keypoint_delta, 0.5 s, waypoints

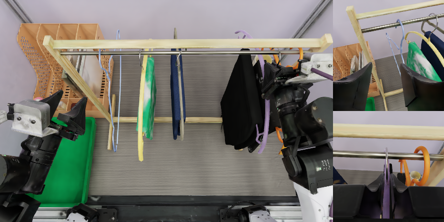R 261 458 301, -5 -2 100, 100 -1 5, 12. L -214 431 202, 25 -6 97, 97 10 -24, 49. Camera 970, 0 93 37, 100 0 0

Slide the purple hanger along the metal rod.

R499498502502495499493496499 L500500500504500499496499501
